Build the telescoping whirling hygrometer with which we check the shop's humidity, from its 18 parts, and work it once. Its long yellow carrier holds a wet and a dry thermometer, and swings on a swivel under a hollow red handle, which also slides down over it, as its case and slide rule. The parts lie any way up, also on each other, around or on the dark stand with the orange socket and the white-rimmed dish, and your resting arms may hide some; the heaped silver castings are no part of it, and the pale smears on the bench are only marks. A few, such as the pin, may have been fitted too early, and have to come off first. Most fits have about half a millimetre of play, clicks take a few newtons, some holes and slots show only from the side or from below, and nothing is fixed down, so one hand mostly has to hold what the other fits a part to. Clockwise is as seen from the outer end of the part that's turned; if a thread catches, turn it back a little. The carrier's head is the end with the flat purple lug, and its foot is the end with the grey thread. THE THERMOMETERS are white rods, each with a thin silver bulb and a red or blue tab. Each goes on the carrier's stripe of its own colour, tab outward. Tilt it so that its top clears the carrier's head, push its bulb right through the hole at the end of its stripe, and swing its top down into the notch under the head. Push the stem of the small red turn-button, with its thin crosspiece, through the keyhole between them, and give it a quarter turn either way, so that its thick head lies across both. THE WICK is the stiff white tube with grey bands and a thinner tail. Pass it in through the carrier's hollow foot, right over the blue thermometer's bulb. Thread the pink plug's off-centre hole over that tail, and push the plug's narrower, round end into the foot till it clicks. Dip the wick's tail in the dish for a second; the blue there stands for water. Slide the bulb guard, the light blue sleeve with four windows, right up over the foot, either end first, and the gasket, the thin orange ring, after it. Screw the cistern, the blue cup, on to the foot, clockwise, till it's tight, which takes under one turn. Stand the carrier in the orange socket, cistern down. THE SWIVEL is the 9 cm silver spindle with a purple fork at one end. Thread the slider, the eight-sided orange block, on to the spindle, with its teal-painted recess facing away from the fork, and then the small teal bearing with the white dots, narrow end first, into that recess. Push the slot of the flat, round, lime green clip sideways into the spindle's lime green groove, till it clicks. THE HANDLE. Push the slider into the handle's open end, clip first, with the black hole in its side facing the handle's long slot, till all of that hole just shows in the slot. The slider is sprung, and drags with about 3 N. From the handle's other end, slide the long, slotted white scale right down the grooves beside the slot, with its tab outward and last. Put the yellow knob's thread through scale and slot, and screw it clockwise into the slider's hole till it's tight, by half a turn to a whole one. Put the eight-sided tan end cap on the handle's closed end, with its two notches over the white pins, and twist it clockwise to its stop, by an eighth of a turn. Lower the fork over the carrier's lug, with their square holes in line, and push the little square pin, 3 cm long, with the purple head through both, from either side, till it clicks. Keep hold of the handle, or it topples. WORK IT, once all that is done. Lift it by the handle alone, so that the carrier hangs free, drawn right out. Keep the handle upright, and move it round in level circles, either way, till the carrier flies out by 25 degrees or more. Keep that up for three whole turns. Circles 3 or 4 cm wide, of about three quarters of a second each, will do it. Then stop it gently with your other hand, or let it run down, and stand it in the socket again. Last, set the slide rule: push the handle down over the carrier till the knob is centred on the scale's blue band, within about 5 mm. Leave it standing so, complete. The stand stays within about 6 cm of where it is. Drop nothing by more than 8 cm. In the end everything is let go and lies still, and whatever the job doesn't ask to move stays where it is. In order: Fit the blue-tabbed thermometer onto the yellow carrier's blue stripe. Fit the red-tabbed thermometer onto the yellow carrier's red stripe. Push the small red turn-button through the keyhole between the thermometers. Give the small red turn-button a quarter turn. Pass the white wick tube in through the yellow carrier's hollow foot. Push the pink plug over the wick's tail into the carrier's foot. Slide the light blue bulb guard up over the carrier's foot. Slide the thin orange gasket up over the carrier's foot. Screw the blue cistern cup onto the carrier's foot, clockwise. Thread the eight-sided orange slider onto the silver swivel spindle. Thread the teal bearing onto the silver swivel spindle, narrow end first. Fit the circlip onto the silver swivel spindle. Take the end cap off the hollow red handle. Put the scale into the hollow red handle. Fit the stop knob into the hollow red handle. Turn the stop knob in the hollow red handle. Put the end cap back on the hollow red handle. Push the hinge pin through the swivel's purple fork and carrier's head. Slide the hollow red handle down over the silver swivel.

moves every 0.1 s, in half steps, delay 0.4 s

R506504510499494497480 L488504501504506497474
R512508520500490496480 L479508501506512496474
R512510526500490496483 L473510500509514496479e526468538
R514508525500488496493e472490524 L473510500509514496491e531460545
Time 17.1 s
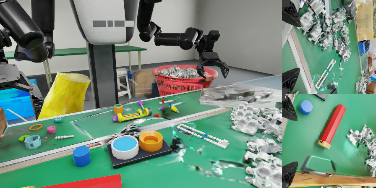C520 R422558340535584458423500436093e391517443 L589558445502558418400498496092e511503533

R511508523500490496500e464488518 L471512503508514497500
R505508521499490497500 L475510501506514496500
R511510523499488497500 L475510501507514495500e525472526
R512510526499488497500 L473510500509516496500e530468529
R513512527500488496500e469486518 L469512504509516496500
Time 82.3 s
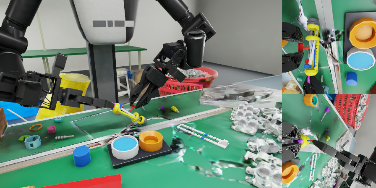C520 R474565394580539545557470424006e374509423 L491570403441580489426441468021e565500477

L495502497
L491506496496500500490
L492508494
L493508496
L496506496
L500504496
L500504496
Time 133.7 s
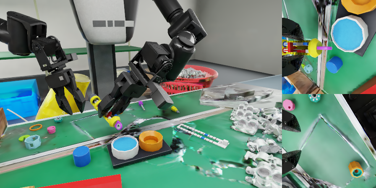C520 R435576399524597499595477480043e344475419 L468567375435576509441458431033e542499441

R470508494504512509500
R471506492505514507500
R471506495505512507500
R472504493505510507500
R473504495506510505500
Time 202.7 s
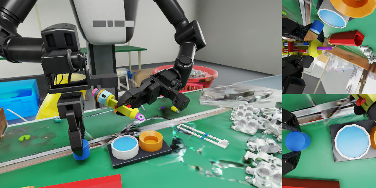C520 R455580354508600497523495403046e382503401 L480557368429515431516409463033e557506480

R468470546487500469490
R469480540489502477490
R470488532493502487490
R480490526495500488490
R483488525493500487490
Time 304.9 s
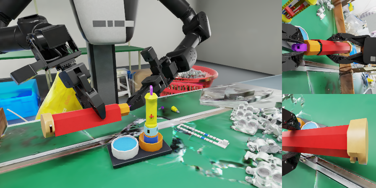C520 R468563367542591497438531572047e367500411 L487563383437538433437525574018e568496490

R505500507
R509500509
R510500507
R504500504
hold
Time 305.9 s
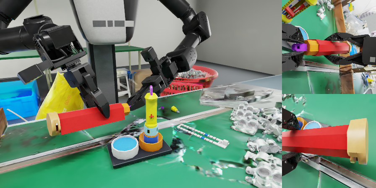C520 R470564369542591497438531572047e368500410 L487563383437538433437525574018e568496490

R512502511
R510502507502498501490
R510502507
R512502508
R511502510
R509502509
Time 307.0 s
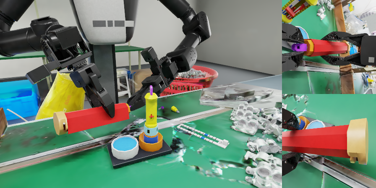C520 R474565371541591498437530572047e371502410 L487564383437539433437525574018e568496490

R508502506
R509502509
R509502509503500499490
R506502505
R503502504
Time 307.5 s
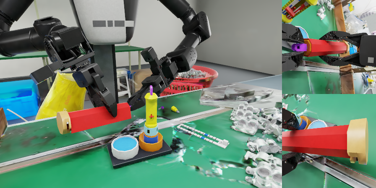C520 R476565373541591498437530572047e372502409 L487564383437539433437525574018e568496490

hold
hold
hold
L500500500500500500514
L500500500500500500506
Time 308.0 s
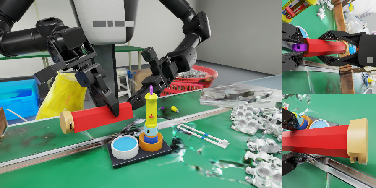C520 R477565374542591499437530572047e373503409 L487564383437538433437525574018e568496490

hold
L502504501
L502504501
L502504501
L502504501
L502502501
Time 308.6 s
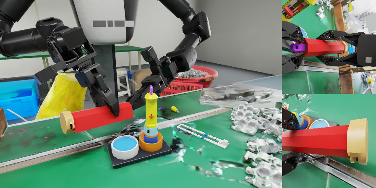C520 R477565374542591499437530572047e373503409 L487563383436538433437525574023e569496491

L511498510
L519494516
L521494517
L520490514499502497500
L521484513498506495500
L524482514498508495500
L528480512496508494500
Re498494490 L521488508498504495500
R504496504493490501490e496490485 L517484502497512492514
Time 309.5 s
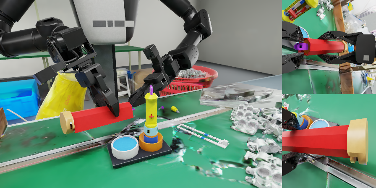C520 R477565374542591499437530572047e372503409 L490561387435539434440526575023e571493493

R505494507485480504490 L517478502495520488514
R506492510486480502490 L523476494493518487511
R505494512487480503490 L521478495494520486505
R506494510485478504490 L520474496494524486500
R506494510486480502490 L521474493493520487500
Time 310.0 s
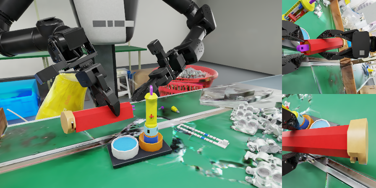C520 R477565375541591497432533566047e372502407 L494557390431541441450532581033e575488493

R504494511486480502490 L524478492494518486510
R505492512485478504490 L522478496494522486510
R506494510487482504490 L520476492493518487507
R506494510486480502490 L522480491494518486517
R507494513485478504490 L521478497494522486515
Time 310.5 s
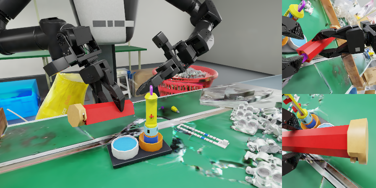C520 R479564377540591493421538548047e371500405 L497551390425547453471540587040e578484490

R504494509487482503490 L521478493495518488511
R508492511486480502490 L520478492495518488505
R506492510483478503490 L519474494494522486500
R507494513487480503490 L518476491493518487500
R506494510487480503490 L518476491493520487513
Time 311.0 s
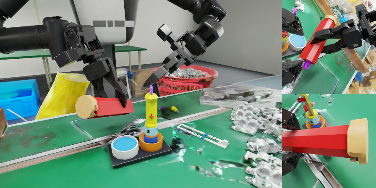C520 R481562381539591489413541527047e371498402 L500546390423554465492546588060e580481486

R506494510485478504490 L518476496494524486512
R506494510486482502490 L518476491493518487509
R506494510486480502490 L518476491493518487500
R508494511485478504490 L518476496493522487500
R509494509487482503490 L515476492494518490500
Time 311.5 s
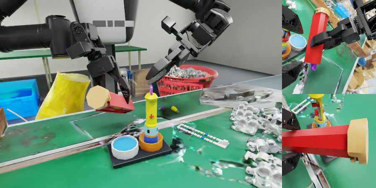C520 R483561383539591484409540504047e372497400 L504541390424562479516550585071e581478481

R511494510487480503490 L518478491495518488500
R512494511486476502490 L519476494494524486500
R512494508487480500490 L515478492493520487500
R511494510486482502490 L515478492495518488500
R511496510485478504490 L517476497496522487500
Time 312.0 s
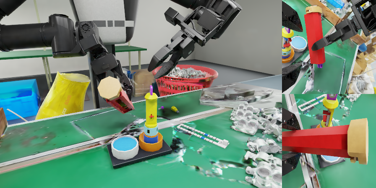C520 R484560386540590480409537482047e373496398 L507535390428568489536551578073e581477474

R512494511488480501490 L514476494495520488500
R514494507487482500490 L514478494495520488500
R515496510486478502490 L516476495493522487500
R514496512487480503490 L514476494494518490500
R513496505486482502490 L514476494495518488500
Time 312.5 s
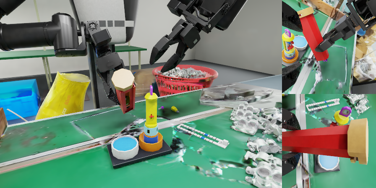C520 R487559388542588477413531461047e375496396 L511530389435576499557549566073e580474466

R514496507486478502490 L515478496496522487500
R514498507487480503490 L512476495495520488500
R514498503488482501490 L513480496494518490500
R513498505488482501490 L513480496496518491500
R512498504487484503490 L513480496496516489500
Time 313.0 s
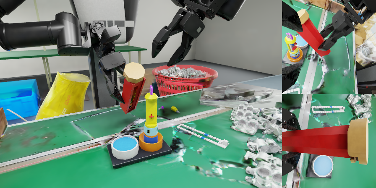C520 R490558391545585474422523441047e377496393 L514525389445583508574544551073e579471459

R512498504492488503490 L509484496496514491500
R513500505490486502490 L505492498497506496500
R514500503488484501490 Le504478496
R515500505490482502490 Le506476496
R511500501493488501490 L507500499
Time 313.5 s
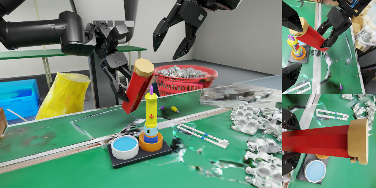C520 R493558392547584472432514428047e381495391 L517520389454588512584539537073e578468453

R512498499493490501490e509504500 L504500500
R511502501493488501490
R513500500494490499490
R510500498493490501490
R510500503493490501490
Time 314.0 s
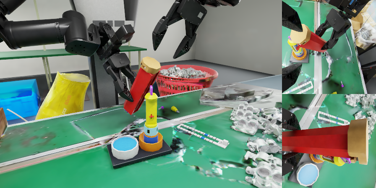C520 R496559393549582471442506419047e384495389 L517520389455588512585539537073e578465452

R511500501493492501490 Le502484496
R510500503495492502490 Le502484496
R511500501496490500490 L504500500
R510500498496490500490
R507500499493492501490
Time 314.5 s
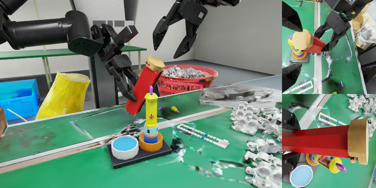C520 R498559393551580470449500414047e386496388 L517520389454588512584539537073e578465452

R511500501493492501490
R510502503495490502490
R509500500496492500490
R505498498
hold
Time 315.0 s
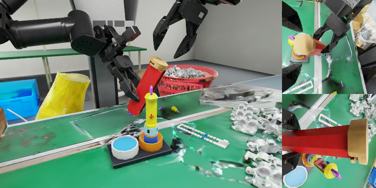C520 R501559393553579470457495410047e388495387 L517520389455588512585538537073e579463452

hold
hold
L495512502499502502500
L491522504
L490524506
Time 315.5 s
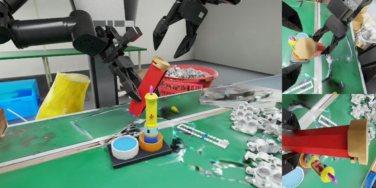C520 R502559393554579470460493409047e390495386 L517520389455588512585539537073e579463452

L489516504
L490514502
L490512502
L490512502
L490512502
L489512504
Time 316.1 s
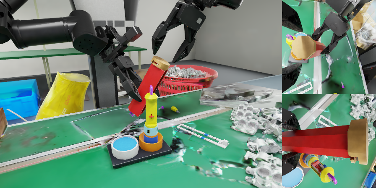C520 R502559393554579470460493409047e390495386 L516524389454588512584539536073e578465452

L489510504
L492506503
L495504502499502502492
L496502500499502502492
L496502498500500500493
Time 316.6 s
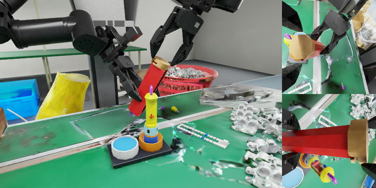C520 R502559393554579470460493409047e390495386 L515527390454588512584539536073e578466452

L496500498
hold
hold
hold
L499502502500500500477
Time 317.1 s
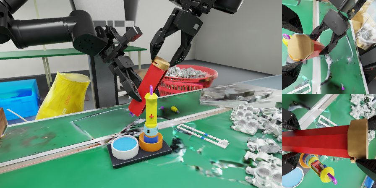C520 R502559393554579470460493409047e390495386 L514527390453588512584540536066e578467452

L500500500500500500477
L500500500500500500482
L500500500500500500485
L500500500500500500485
L500500500500500500485
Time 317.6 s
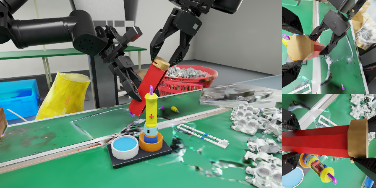C520 R502559393554579470460493409047e390495386 L514527390453588512584540536059e578467452

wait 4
L500500500515472496490
L500500500530444493490
R502500505 L503498504534436490490
R502500505 L502498505534436490490
R501500503 L500498504524452492490
L500498504516468495490
L499498502515472496490
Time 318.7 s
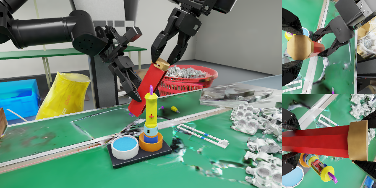C520 R502559393554579470459493409047e390495386 L514527389453588512569527568058e580466456

L499498502515472496490
L499498502508484497490
hold
hold
hold
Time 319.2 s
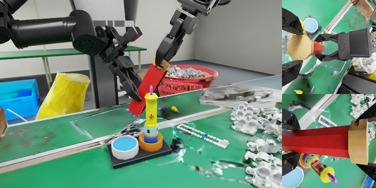C520 R502559393554579470460493409047e390495386 L514527390454588512541509591058e582464459

L503496499497502501490
L505492498
L505490498498502499490
L506490496
L506490496
L506488496
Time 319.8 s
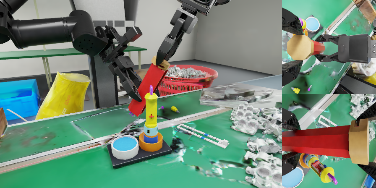C520 R502559393554579470460493409047e390495386 L514527390454588512540509591058e582463460

L505490498
L505490498
L506488496
L508488497
L508490497
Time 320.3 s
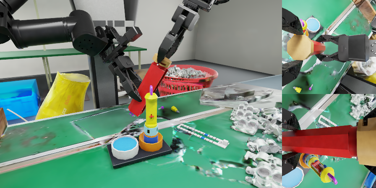C520 R502559393554579470460493409047e390495386 L515525389454588512541509591058e582462460

L507496499
L505498498
L504500497
hold
hold
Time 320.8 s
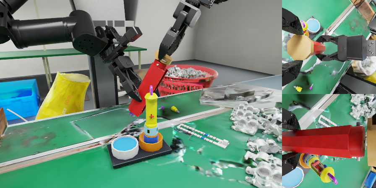C520 R502559393554579470460493409047e390495386 L516522389454588512541509591058e583461460

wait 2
L521484504503494499490
L541468507504488496490
L560472514509478491490
L563486523513472488490
L555514532513470487490
L546532539514470489490
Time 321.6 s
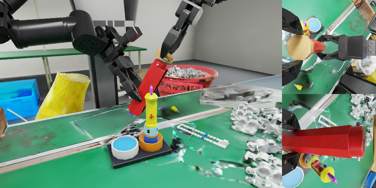C520 R502559393554579470460493409047e390495386 L521520390455589512537507593058e584460462

L537548543513472491490
L530556542513472491490
L525560544513474491490
L521560542512476490490
L521562542510476489490
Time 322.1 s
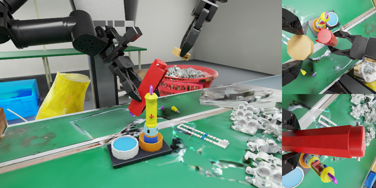C520 R502559393554579470460493409047e390495386 L534523397461591511511493599058e587457470

L520562541509476491490
L519562543509476491490
L519562543510478489490
L519562543510478489490
L520562541507478490490
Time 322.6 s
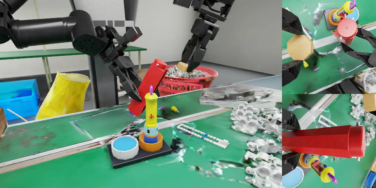C520 R502559393554579470460493409047e390495386 L539536405466593511490485598058e587459477

L519562543507478490490
L518562545507478490490
L518560545506478487490
L520560546505478487490
L518560545502478487490
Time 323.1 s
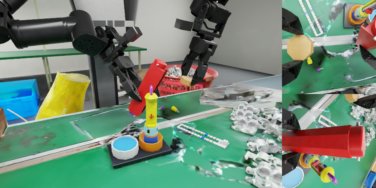C520 R502559393554579470460493409047e390495386 L546553414474596510466481592058e587462481

L522558545503476486490
L523556543501476485490
L521556542499478484490
L521556542499478484490
L520552539496478485490
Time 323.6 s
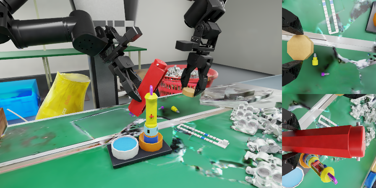C520 R502559393554579470460493409047e390495386 L552568424484598507445485582058e586467485

L513534527497486492490
L509530522498490495490
L515532514497490492490
L510532521501492494490e496510500
L506526514500494496490e497506496
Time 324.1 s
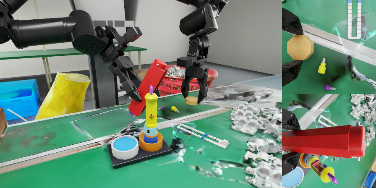C520 R502559393554579470460493409047e390495386 L557580432496600503430495571058e584472489

L504516509
L500514504
L498516504
L498516504
L500516504
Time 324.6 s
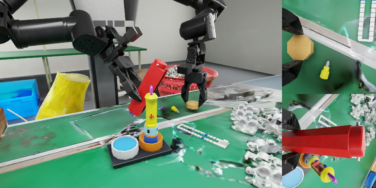C520 R502559393554579470460493409047e390495386 L560586435501600500425500566058e583475490

L498514504
L498514504
L498514504
L500510504
L500506504
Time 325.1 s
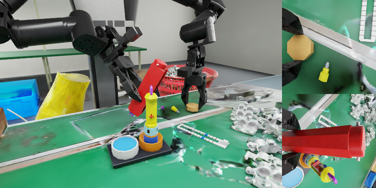C520 R502559393554579470460493409047e390495386 L560589435501600501425500566058e582476490

hold
hold
hold
hold
L499502502500500500514
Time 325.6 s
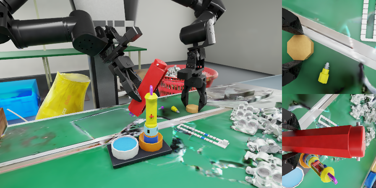C520 R502559393554579470460493409047e390495386 L560591435501600501425500566058e582476489

L499502502500500500510
L499500502500500500508
hold
hold
hold
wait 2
